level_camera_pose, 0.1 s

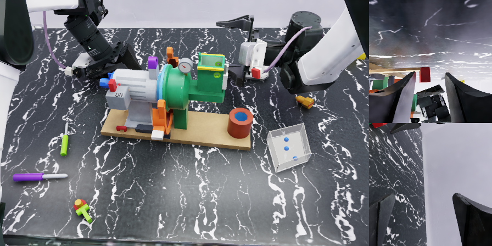R 77 376 595, -98 -1 20, 8 -94 34, 90. L -142 457 579, 44 90 -8, 14 1 99, 45. Camera 483, -1 74 67, 100 2 0
R519594399402499520508406534090 L465614395544590492514501599045

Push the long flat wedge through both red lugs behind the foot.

L466614393542590489522502598046
